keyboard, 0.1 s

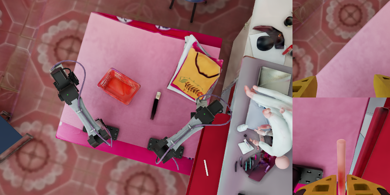R 271 1757 209, 4 100 5, 100 -4 -3, 6. L -402 1671 401, -29 85 45, 84 0 54, 54. Camera 1957, 0 98 18, 100 0 0

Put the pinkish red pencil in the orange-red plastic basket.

R> a6 w6 q1 x5
